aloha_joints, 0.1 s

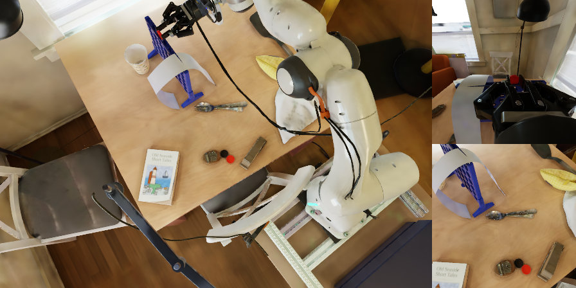R joints -14 61 9 -60 72 93 61, 767 143 263, 5 99 -15, 100 -6 -2, 31. Camera 161 366 1236, 19 -13 -97, -60 -80 -1
[-0.251, 1.065, 0.160, -1.050, 1.250, 1.620, 1.064, 0.35]

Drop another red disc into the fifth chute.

[-0.250, 1.076, 0.160, -1.036, 1.248, 1.617, 1.054, 0.00]
